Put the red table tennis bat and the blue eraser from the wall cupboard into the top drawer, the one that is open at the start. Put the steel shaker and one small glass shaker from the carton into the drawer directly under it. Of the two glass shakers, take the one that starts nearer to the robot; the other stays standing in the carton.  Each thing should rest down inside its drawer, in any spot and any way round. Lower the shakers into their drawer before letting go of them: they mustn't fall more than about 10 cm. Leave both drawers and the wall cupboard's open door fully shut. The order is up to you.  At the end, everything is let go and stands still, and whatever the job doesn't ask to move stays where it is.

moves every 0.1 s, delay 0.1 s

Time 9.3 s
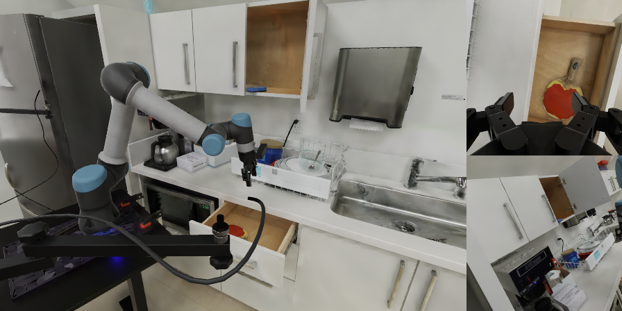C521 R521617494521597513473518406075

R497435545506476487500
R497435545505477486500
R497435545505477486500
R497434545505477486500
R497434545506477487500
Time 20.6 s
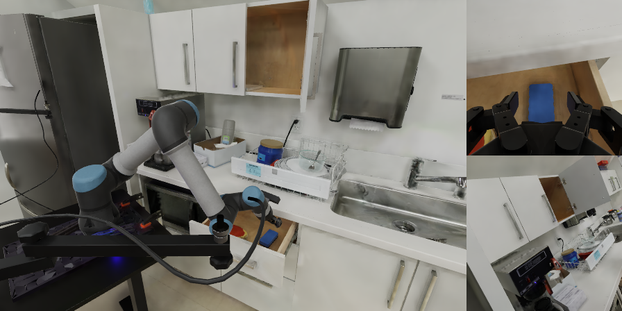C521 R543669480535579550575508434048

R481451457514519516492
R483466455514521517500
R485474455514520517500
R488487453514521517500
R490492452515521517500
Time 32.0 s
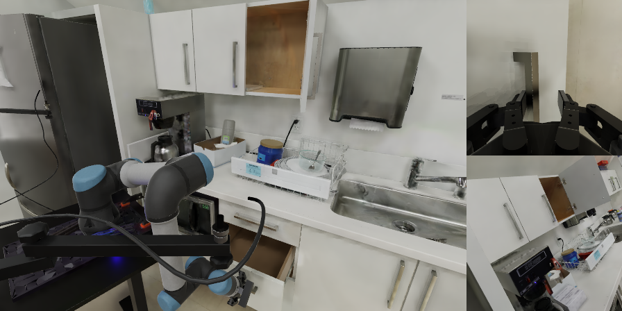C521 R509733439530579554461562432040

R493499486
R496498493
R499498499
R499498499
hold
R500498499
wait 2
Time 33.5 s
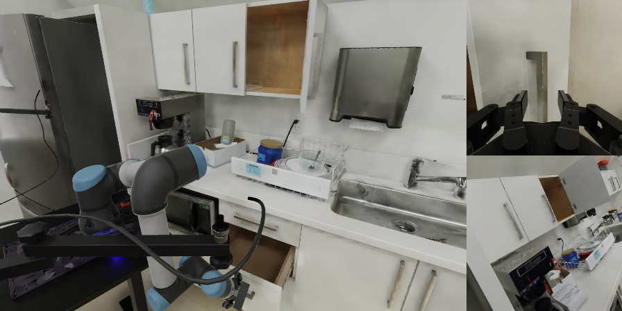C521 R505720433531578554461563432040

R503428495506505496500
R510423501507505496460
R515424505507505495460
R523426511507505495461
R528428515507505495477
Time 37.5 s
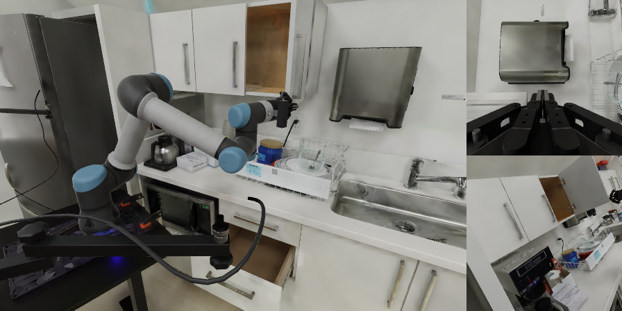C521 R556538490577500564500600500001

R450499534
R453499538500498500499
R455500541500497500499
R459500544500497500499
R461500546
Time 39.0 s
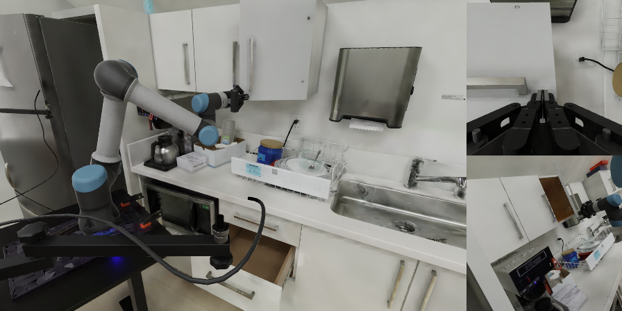C521 R517538557570500572500600500001

R505501561
R508502560500497500499
R512502555
R513502549500498500499
R512502538
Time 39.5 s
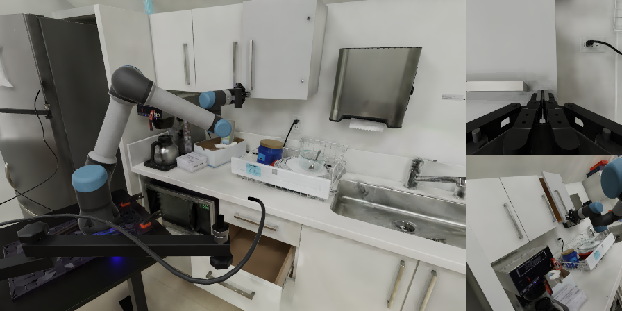C521 R522538582568500574500600500001

R510502530500498501499
R507502519
R506502513
R504502509
R504502509
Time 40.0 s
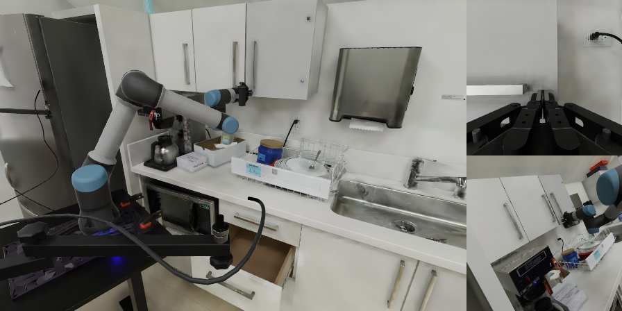C521 R525538591567500575500600500001

R502502507
R501502504
R501502502
R501502502
R500502502
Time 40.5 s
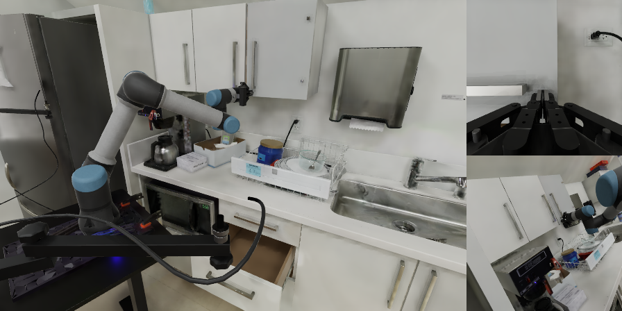C521 R526538592567501575500600500001

hold
hold
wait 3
R494500488
R488500476
R477500458499499499499
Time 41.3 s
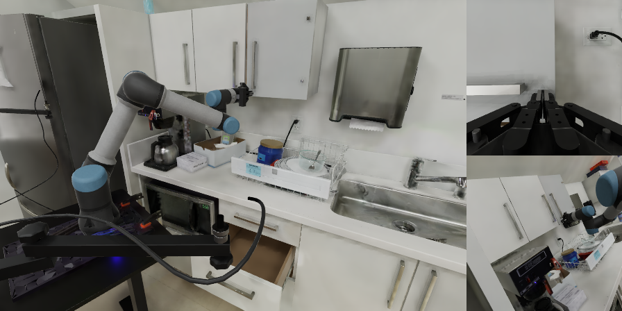C521 R524539589566501575499600500001

R471500450
R459508448492496497521
R451515454486494496521
R447524469478491494519
R449527483476490493507
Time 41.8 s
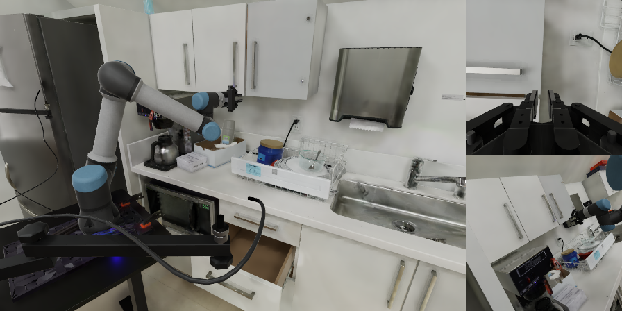C521 R505545569561511579503599484022

R454530498474489492500
R457531503474489492500
R459531508474489493500
R459531508474489493500
R459531509474488493500
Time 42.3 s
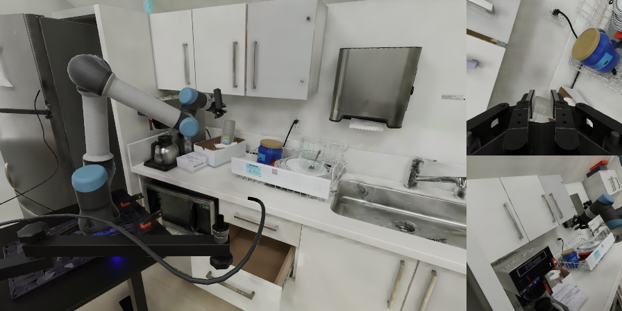C521 R485559572549539578518583447022

R459532509474488493500
R460533510475488493500
R461534512475488494500
R464536515475487494500
R466537518474487495500
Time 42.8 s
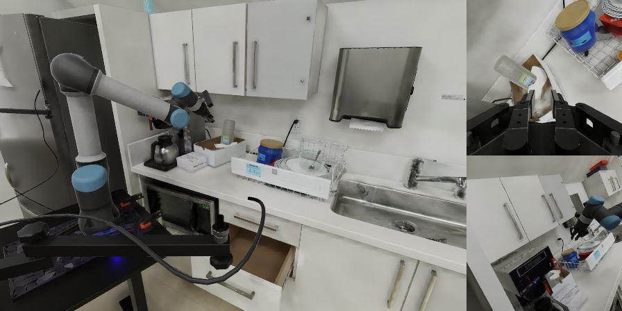C521 R470574577540563566534557425022

R470539523474486495500
R472540527475486496500
R477544533476485498500
R480546538476485499500
R488549545477484501500
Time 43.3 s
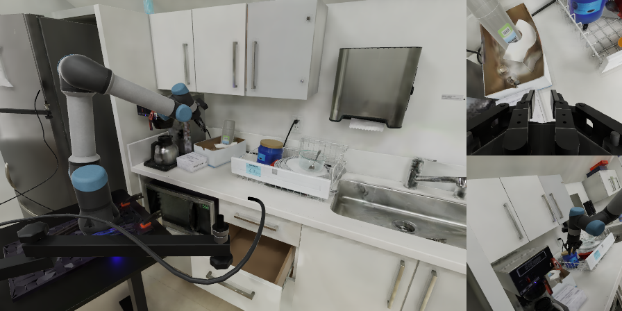C521 R456595592529586541555520419022

R493549549478484502500
R500547551481485504500
R503545551483486504500
R505537543487489504500
R504531536490491503500
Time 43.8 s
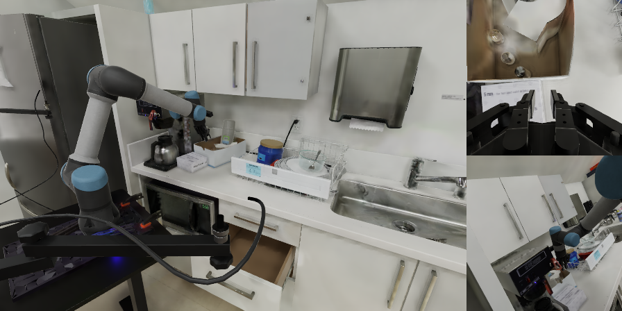C521 R457616615516597519572502431022

R502516519494495502500
R501507508498498501500
hold
hold
hold
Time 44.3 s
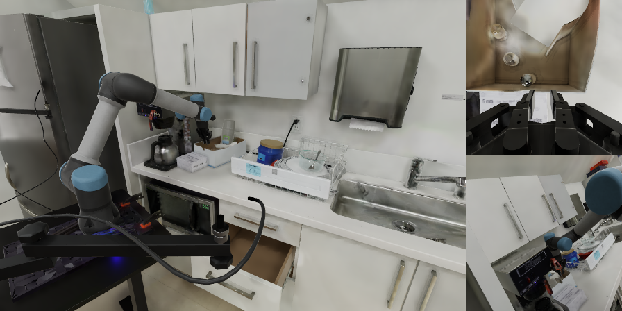C521 R457621620514598516575500433022

hold
R500506510496500503518
R500513520492501507518
R499521530489502510517
R499524531488502511505
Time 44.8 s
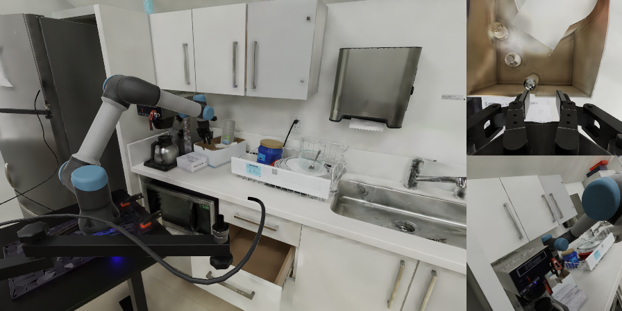C521 R458624626506600508574501433040

R495528518488501510500
R491531504488500509500
R492529496493500505500
R496526499497500502500
R499522500
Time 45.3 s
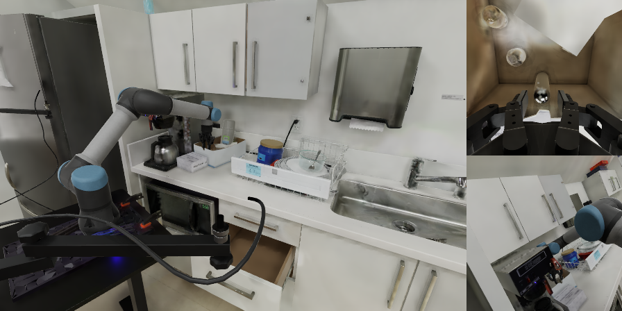C521 R456636630495600494574500432040

R499522500
R499515499
R499508499
R499503499
R499502500
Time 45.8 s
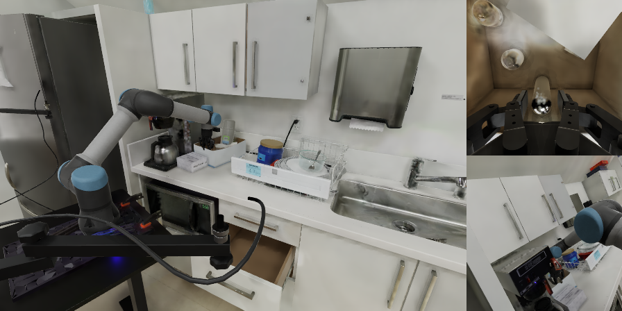C521 R455641630495600494573500432040

R499502500
R499502500
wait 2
R500501500500500500460
R500500500500500500460
R500500500500500500462
R500500500500500500476
R500500500500500500476
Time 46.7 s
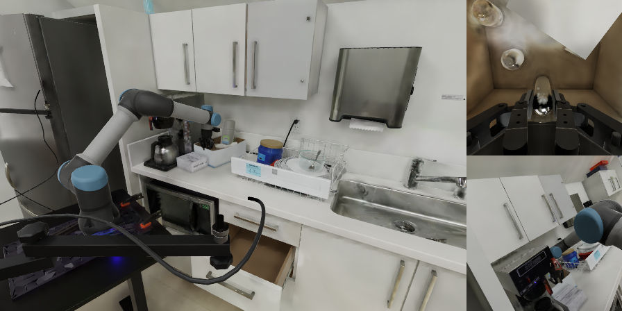C521 R455642630495600494573500432024

R500500500500500500476
R500488500
R501475500
R503466503505500497490
R506464505511500494490
R508456504518500491490
R509447501522500489490
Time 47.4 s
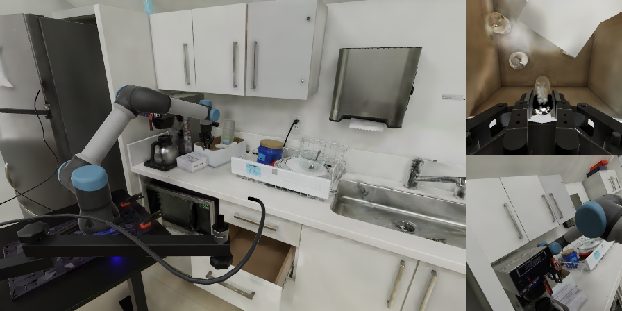C521 R457630631501600504573503432024

R506436489520500490490
R502430478515500492490
R503445455508500496490
R505463438504500498490
R509482426
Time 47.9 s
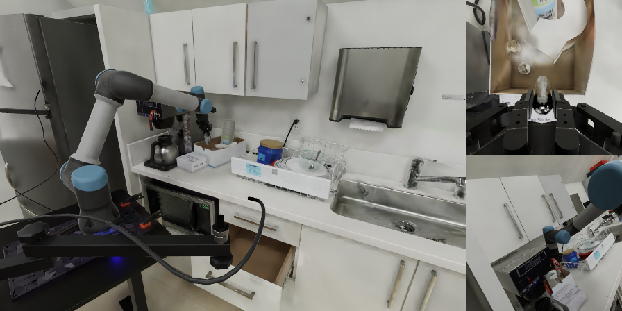C521 R458607616511596524574508433024

R509486425500499500490
R510491425
R510492424499499500490
R513497425498500500490
R516499425497500501490
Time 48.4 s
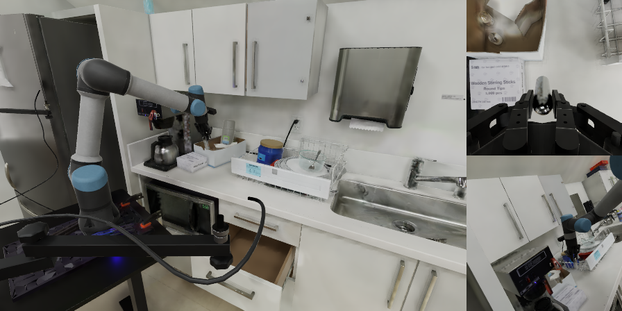C521 R461604582510597523574508433024

R519504427496500502490
R521506427496499502490
R524511429495499502490
R526513429495499502490
R527516430494499503490
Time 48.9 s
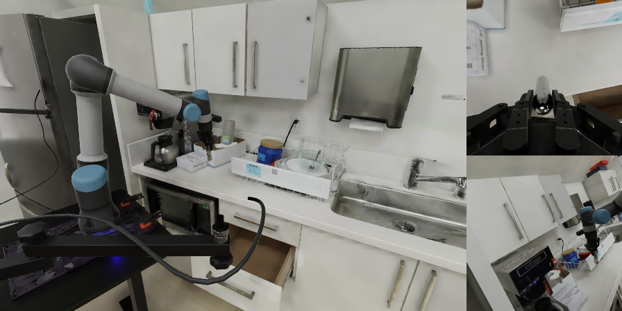C521 R469609548506599515574506433024

R527516430494499503490
R528517431493499503490
R528517431494499502490
R528520431494499503490
R527522431494499503490
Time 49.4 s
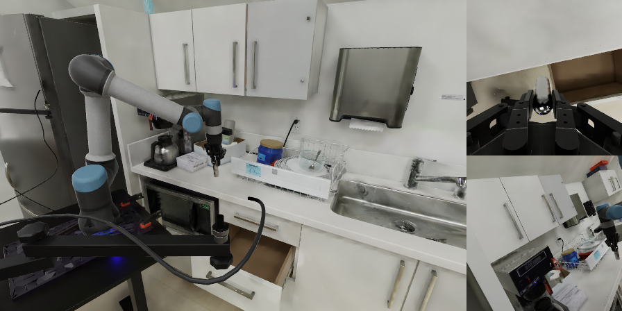C521 R481617516501600506574503433024

R527529434494499503490
R528533438494499502490
R528542444495499502490
R528548449495500502490
R526557458497500502490
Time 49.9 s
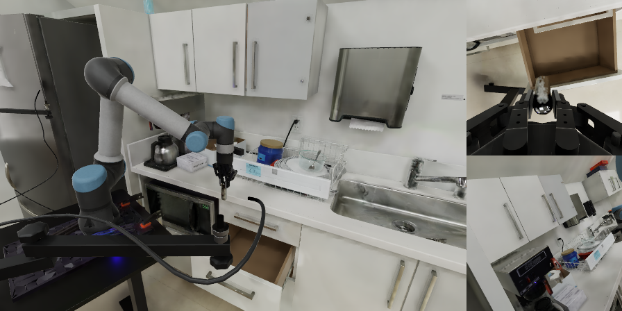C521 R492634488496600497575501434024

R525562464497500501490
R523567474
R521569480
R519571488500499501490
R518572491
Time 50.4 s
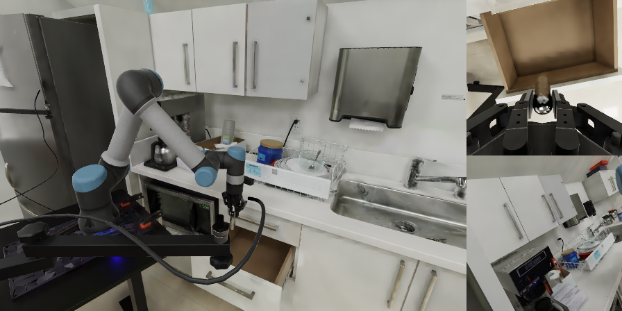C521 R502665476495600495575500434024

R518573494
R517573494
R513573495
R509574496
R505574498
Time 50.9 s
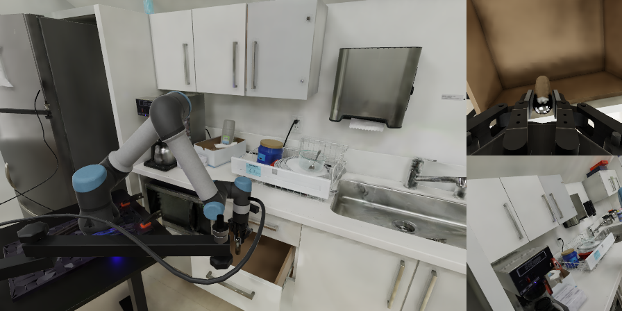C521 R507700474494600495575501434024

R504574498
R502565498
R502557498
R503540499
R503530499
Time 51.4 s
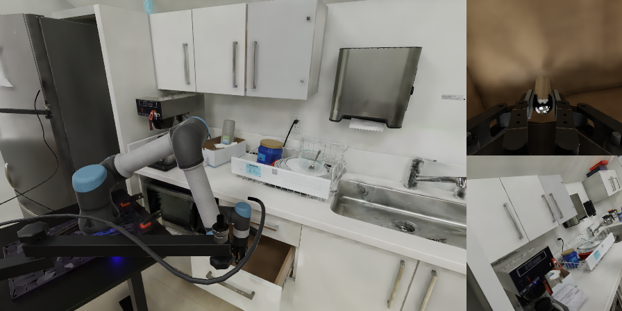C521 R507729474494600495575501434024

R503522499
R503521499
R503512499
R503504499
R503499499
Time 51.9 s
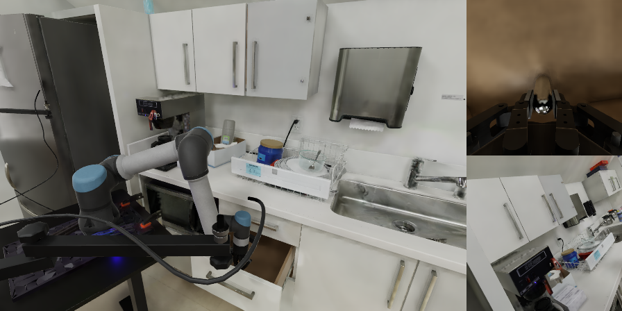C521 R507737474494600495575501434024

R503499499
R503498499
R503499499
R502499499
hold
hold
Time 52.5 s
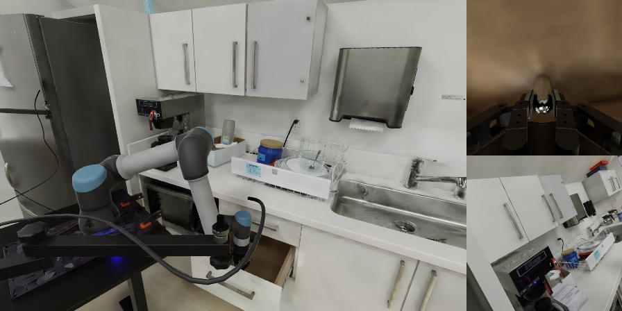C521 R508737474494600495575501434024

hold
R500499500500500500530
R500499500500500500530
R500499500500500500530
R500499500500500500521
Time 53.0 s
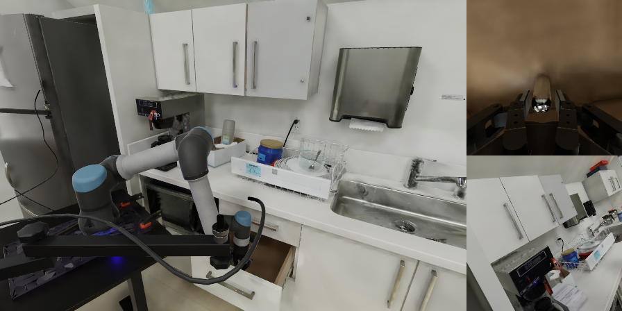C521 R508737474495600495575501434045

R500499500500500500509
hold
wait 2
R500486500
R500473500
R500451500
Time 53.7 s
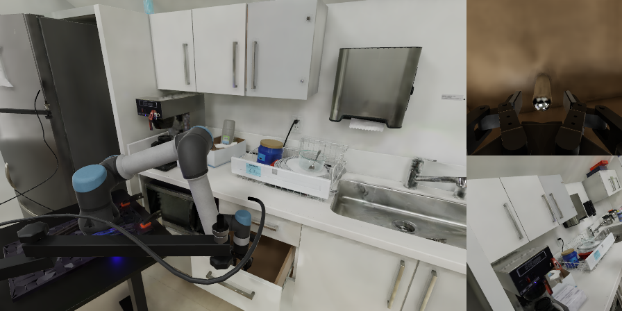C521 R508732474494600495575501434054

R500441500
R499430501
R497428501
R492425503
R488426504
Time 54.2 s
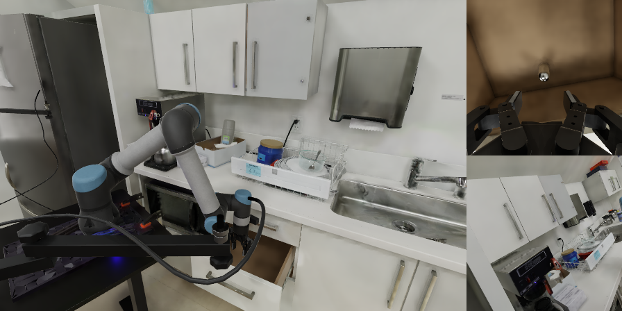C521 R506701474494600495575501434054

R485427506
R484427506
R483427510500501500500
R483428514500502500500
R481432523501505500500
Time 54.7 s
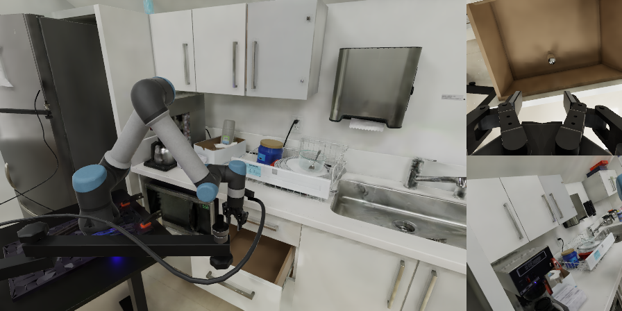C521 R500671477494600495575501434054

R480434530502506500500
R478441540503509501490
R477446547503510501490
R477455556503513501491
R478460561504513500500
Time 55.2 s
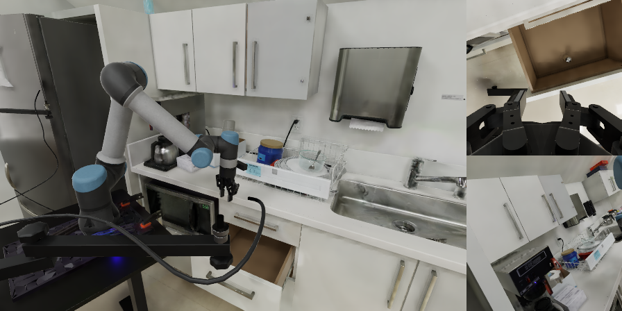C521 R490641496493600499565504424044

R479469566504515501500
R480474569505516501500
R480480572505517502500
R480481572505517501500
R480482572505517501500
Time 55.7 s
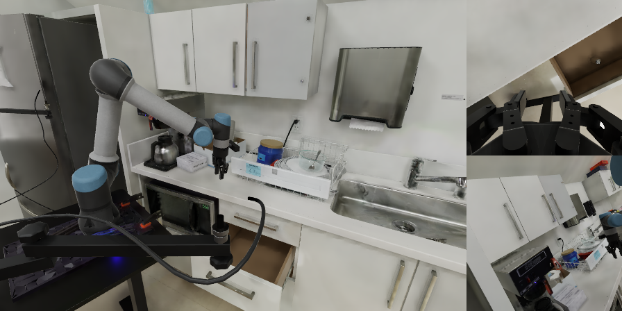C521 R481629527492599508544511411044

R480483572505517501500
R480484573505517502500
R480484573505516502500
R480484573505516502500
R480485573505516501500
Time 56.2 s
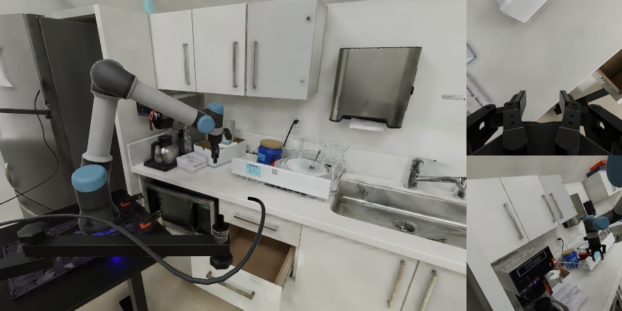C521 R473621560493598518519519404044

R480488574505516501500
R481490574505514501500
R482495575504512502500
R482498575504510502500
R483503576503508502500
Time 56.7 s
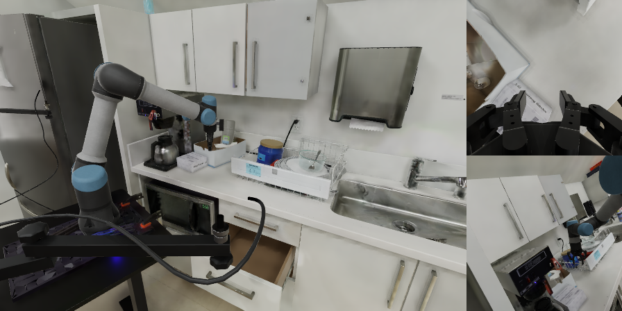C521 R465617594496597526498526403044

R484505575504506501500
R485511576503504501500
R485514575503502501500
R486517574500501502500
R486519571499500503500
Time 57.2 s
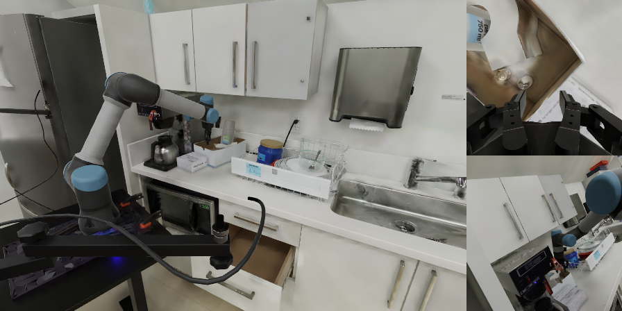C521 R460621628496595530492530405044

R487524554489500505500
R487527538481500508500
R490524521479500508500
R492521514482500507500
R495513506490500503500
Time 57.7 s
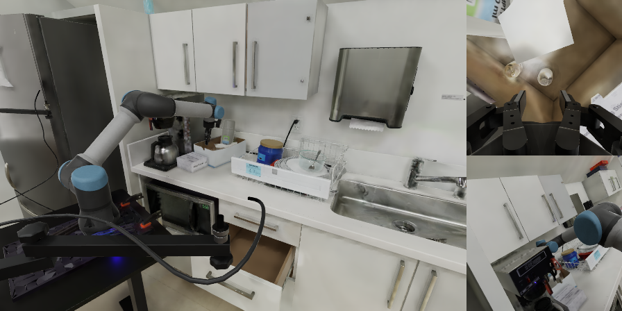C521 R456630645486599508490506401044

R497507503496500501500
R499503501
R499501502
R499501501
R500502501
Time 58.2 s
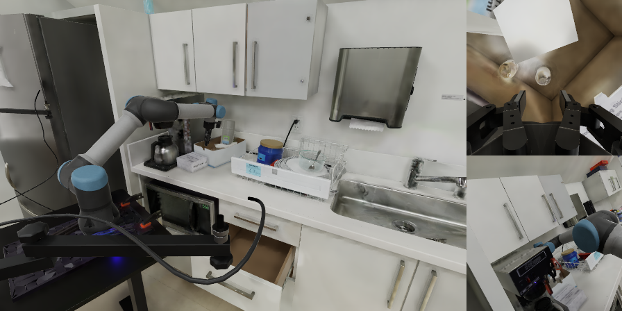C521 R455632645485599504491503400044

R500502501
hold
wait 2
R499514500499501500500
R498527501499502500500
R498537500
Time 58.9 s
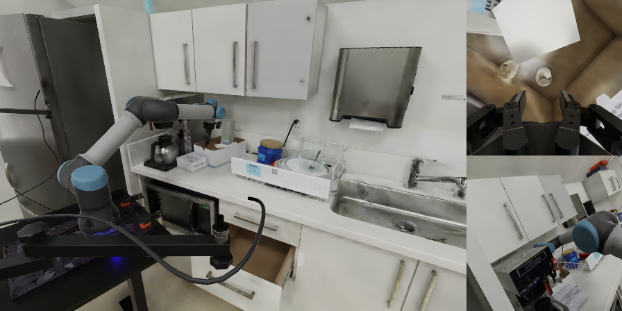C521 R455636646485599504489502401044

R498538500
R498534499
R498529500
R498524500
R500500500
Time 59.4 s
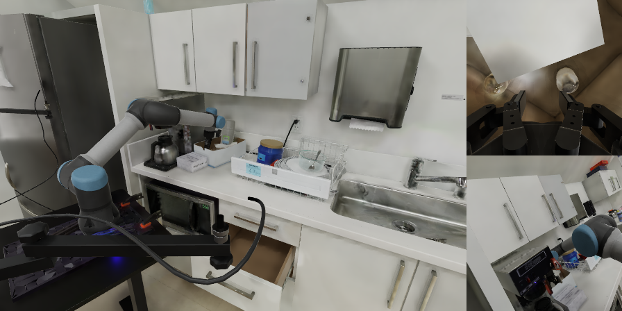C521 R455646646485599504489503401044

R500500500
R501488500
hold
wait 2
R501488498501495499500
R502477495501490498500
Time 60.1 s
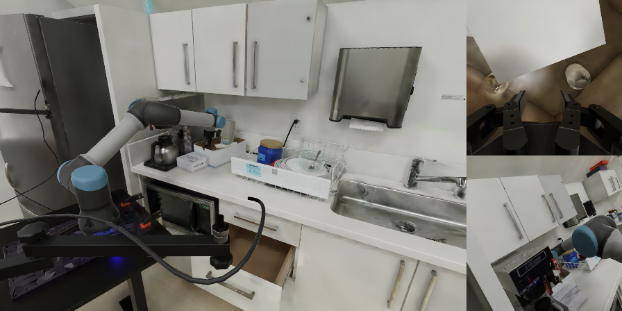C521 R455646646485599504490502401044

R503476490501482497500
R505483487501478496500
R506491484501474495500
R507494483501473495500
R507497482501472495500
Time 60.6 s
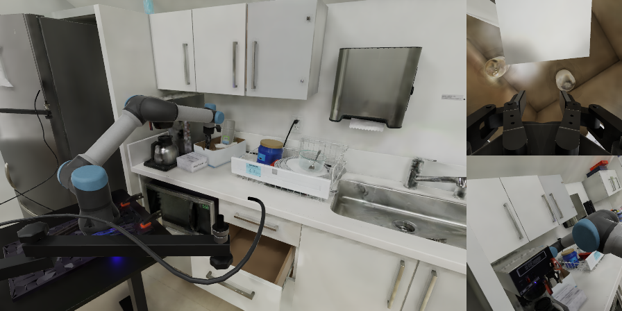C521 R456640640490600500525503403044

R507497482501472495500
R506500483501475496500
R505503485500478496500
R504513491500486498500
R502521495500492498500
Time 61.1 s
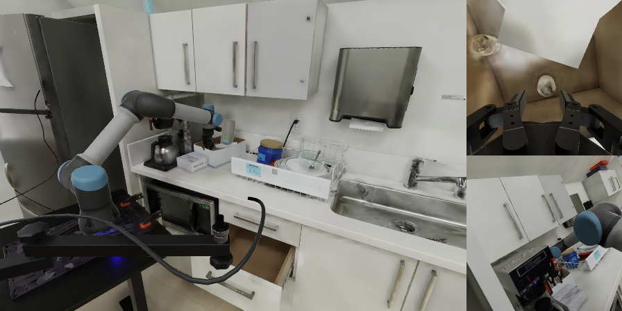C521 R458642634496600498559501419044

R501523498
R500522498
R500520499
R499521499
R500514498
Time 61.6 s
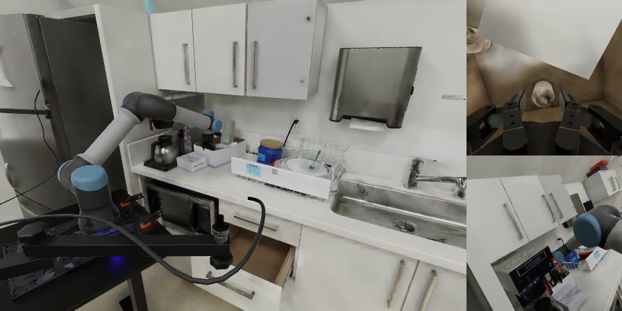C521 R459651633497600499560501420044

R499507498
R500502499
R500502499
hold
hold
hold
